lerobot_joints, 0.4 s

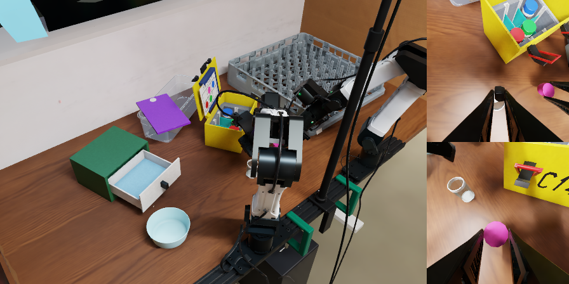R joints 24 72 22 -3 -26 -21, 230 -76 59, 33 61 -72, 82 -57 -10, 37. L joints -47 72 41 -29 -16 -43, 242 67 108, 54 -14 -83, -5 -99 14, 15. Camera -356 698 881, 58 -48 -66, -63 -77 0
{"right_j1.pos": 24.3, "right_j2.pos": 72.1, "right_j3.pos": 22.5, "right_j4.pos": -3.1, "right_j5.pos": -25.6, "right_j6.pos": -21.4, "right_grip.pos": 38, "left_j1.pos": -47.2, "left_j2.pos": 72.2, "left_j3.pos": 40.7, "left_j4.pos": -29.5, "left_j5.pos": -16.2, "left_j6.pos": -42.9, "left_grip.pos": 15}

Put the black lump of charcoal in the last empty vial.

{"right_j1.pos": 15.7, "right_j2.pos": 79.7, "right_j3.pos": 23.5, "right_j4.pos": 0.5, "right_j5.pos": -57.3, "right_j6.pos": -51.8, "right_grip.pos": 0, "left_j1.pos": -57.3, "left_j2.pos": 66.7, "left_j3.pos": 28.8, "left_j4.pos": -19.3, "left_j5.pos": -26.0, "left_j6.pos": -37.2, "left_grip.pos": 0}
